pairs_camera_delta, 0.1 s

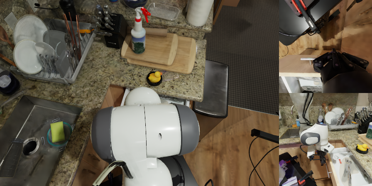R 16 254 1021, 1 51 86, -97 -19 12, 0. Camera 1073, -1 -50 -87

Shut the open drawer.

position x=+7 y=-33 z=+15 rotation rx=+5.5 ry=+0.8 rz=-1.0 grip=+1
